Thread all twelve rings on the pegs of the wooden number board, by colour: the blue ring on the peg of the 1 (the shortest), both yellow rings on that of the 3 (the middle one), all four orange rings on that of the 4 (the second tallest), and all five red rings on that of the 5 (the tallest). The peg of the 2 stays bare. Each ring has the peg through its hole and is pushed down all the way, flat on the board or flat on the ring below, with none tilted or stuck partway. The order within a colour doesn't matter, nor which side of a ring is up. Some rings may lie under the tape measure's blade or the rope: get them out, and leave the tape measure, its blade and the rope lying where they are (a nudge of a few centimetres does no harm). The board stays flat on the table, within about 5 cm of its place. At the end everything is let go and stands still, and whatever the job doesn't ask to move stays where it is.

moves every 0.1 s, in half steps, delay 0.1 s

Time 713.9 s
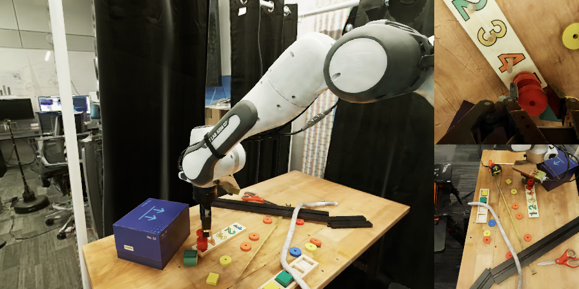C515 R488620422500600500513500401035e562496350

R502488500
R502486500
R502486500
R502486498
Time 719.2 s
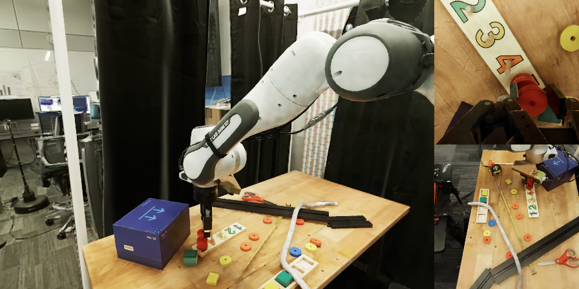C515 R489620422500600500513500401035e563496350

R496508504
R498508502
R500506500
R500506500
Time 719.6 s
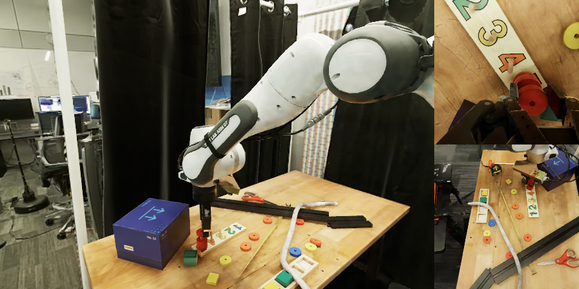C515 R488621422500600500513500401035e562496350

hold
R500494500
R500490500
R500490500
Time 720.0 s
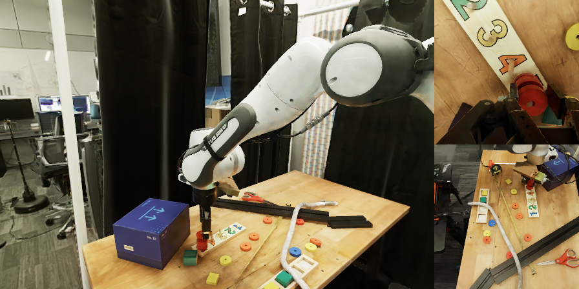C515 R488622422500600500513499401035e562497351

R502492498
R504494498
R504494496
R504494496
R504494496
R504496496
R504496496
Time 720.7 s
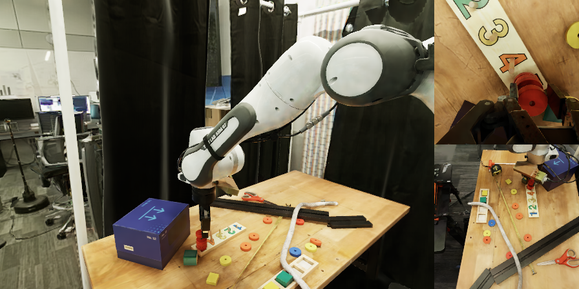C515 R487621423500600500513500401035e562497351

R506498494
R506500494
R506500494
R504500496
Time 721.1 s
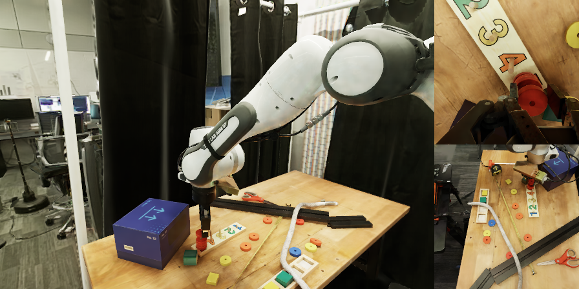C515 R487621423500600500513500401035e562497351

R504500498
hold
hold
hold
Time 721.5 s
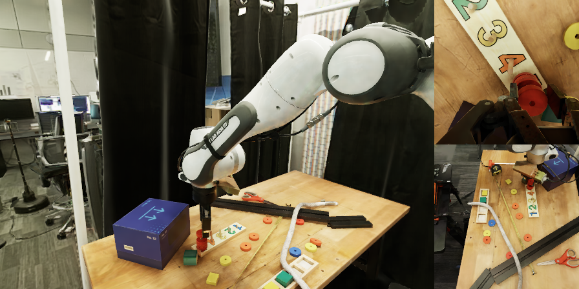C515 R488621422500600500513500401035e562497351

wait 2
R498508502
R494516504
R494524504
R494530506
R494528506
R494526506
R492520508502500502518
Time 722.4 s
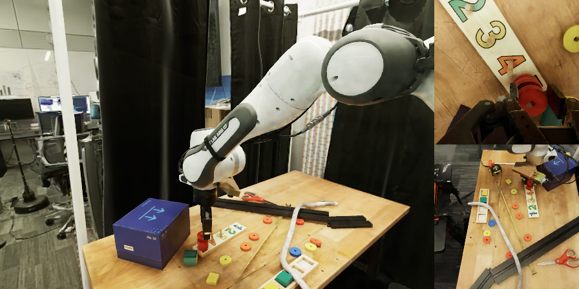C515 R489623422501600499513499401035e562497351

R490516507502500502518
R490514509502500502517
R490512509502500502508
R490498509
